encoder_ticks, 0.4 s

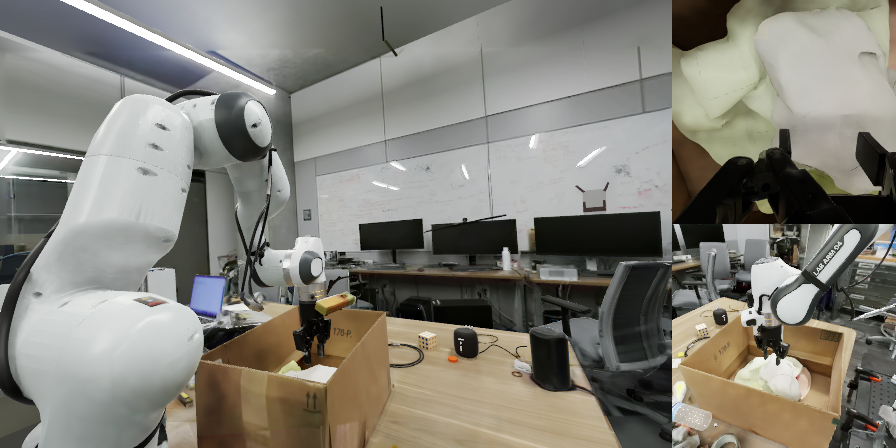R joints 13 17 2 -127 -2 144 -71, 524 142 179, 0 0 -100, -100 -1 0, 50. Camera -91 -386 538, 82 57 3, 57 -82 -6
2198,2240,2066,599,2024,3685,1243,50

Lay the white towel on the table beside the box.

2200,2252,2065,590,2022,3706,1251,50
